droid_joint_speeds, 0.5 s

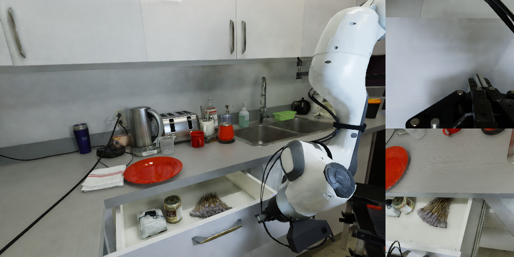R joints 15 26 10 -139 -102 142 155, 472 132 -94, 52 -37 -77, 59 81 1, 0. Camera 368 707 383, 51 -83 -24, -86 -51 -7

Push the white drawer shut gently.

[-0.08, 0.23, -0.13, 0.30, -0.34, -0.16, 0.10, 0.99]
